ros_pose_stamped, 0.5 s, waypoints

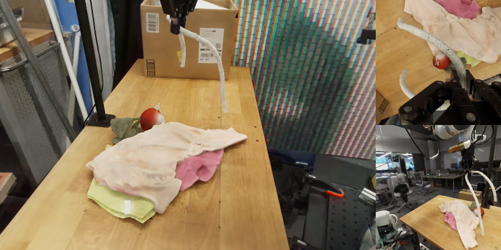R 600 -9 351, 10 0 -100, 10 100 1, 13. Camera 296 519 496, 37 -74 -56, -88 -47 4
pose: {position: {x: 0.6004, y: -0.0090, z: 0.3507}, orientation: {x: 0.050, y: 0.998, z: 0.002, w: 0.049}}
gripper: {position: 0.0132}

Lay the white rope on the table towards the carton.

pose: {position: {x: 0.6568, y: -0.2121, z: 0.3425}, orientation: {x: 0.167, y: 0.986, z: -0.001, w: 0.011}}
gripper: {position: 0.0004}
